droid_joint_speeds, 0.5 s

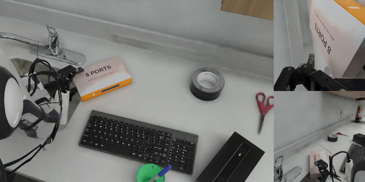R joints 15 22 10 -132 -124 124 66, 622 129 30, 87 -35 -36, -32 15 -93, 80. Camera 76 -250 808, 57 17 -80, 28 -96 0

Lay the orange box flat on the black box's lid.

[-0.01, 0.00, 0.01, 0.00, 0.00, 0.00, -0.01, 0.03]
